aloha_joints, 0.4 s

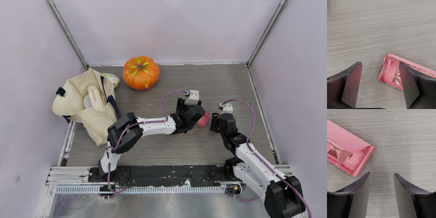R joints 18 46 17 -6 15 11, 255 -263 78, 83 -1 -56, -2 -100 0, 39. L joints -64 117 80 3 -51 -26, 334 -106 124, 93 -13 -35, -15 -99 -3, 65. Camera -168 12 962, 50 1 -87, -1 -100 -2
[-1.113, 2.049, 1.403, 0.059, -0.895, -0.446, 0.74, 0.315, 0.810, 0.296, -0.111, 0.266, 0.199, 0.45]

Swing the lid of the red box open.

[-1.046, 1.944, 1.201, 0.288, -0.642, -0.253, 0.74, 0.579, 0.946, 0.376, -0.252, 0.581, 0.537, 0.30]
